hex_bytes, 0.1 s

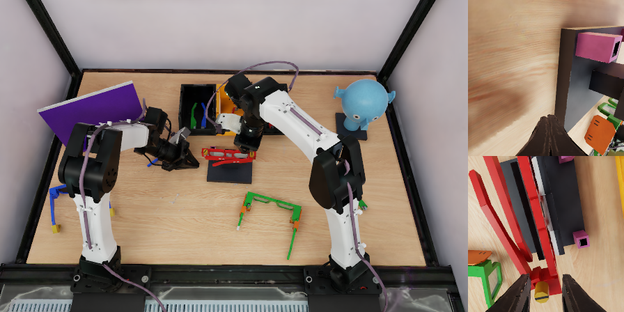R 42 825 505, -12 99 3, 27 0 96, 24. L -109 938 509, 74 67 -4, 67 -74 0, 0. Camera 964, 1 87 50, 100 -1 0

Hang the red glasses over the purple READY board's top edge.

7FF8038128008007E9BE08027FA7F97FE80680EFFF
